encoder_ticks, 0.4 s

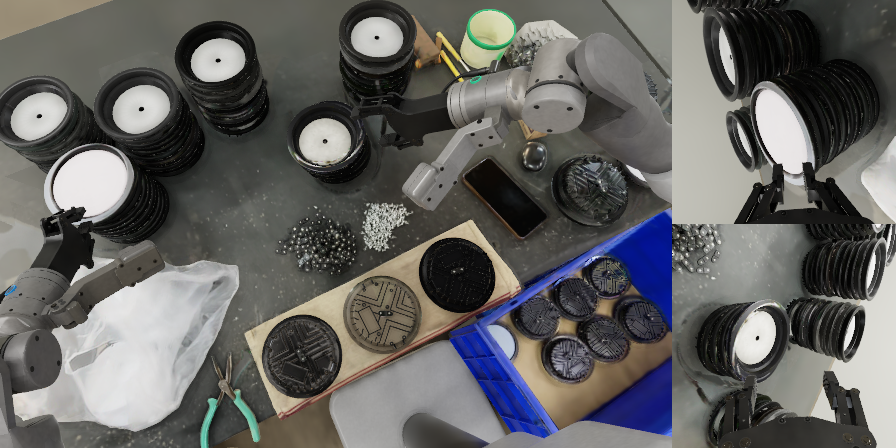R joints 80 35 -59 -90 -11 3 66, 556 -25 236, 50 55 -67, 45 49 74, 63. L joints -66 72 52 -85 8 -2 -50, 610 416 202, 80 -17 -58, -56 12 -82, 19. Camera 267 159 790, 30 -12 -95, -41 -91 -1
2957,2450,1379,1023,1921,2082,2800,63,1297,2863,2639,1084,2143,2028,1480,19

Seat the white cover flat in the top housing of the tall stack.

2957,2450,1379,1023,1921,2082,2800,62,1266,2959,2596,999,2076,2039,1403,18
